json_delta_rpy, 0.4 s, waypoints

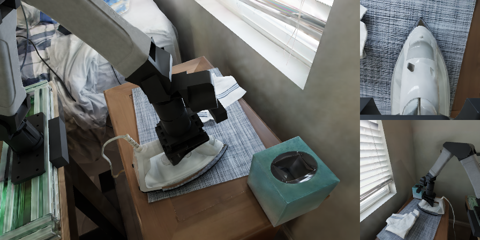R 301 -137 67, 14 0 -99, -4 -100 -1, 42. Camera 253 -466 551, 17 65 -74, 91 -38 -13

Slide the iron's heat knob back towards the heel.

{"arm": {"position": {"x": 5.7, "y": 0.4, "z": 1.4}, "rotation": {"roll": 0.1, "pitch": -1.2, "yaw": 0.8}, "grip": 0.77}}
